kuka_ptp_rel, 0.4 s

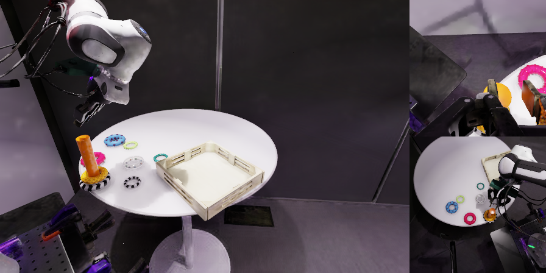R joints 5 -8 8 -142 40 106 43, 324 222 252, -44 52 -73, 78 63 -1, 33. Camera 180 -485 528, 61 63 -48, 72 -69 0

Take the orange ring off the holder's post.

PTP_REL {A1 -0.47, A2 5.54, A3 0.23, A4 -1.03, A5 0.79, A6 5.75, A7 -4.68}
GRIP(87.7)
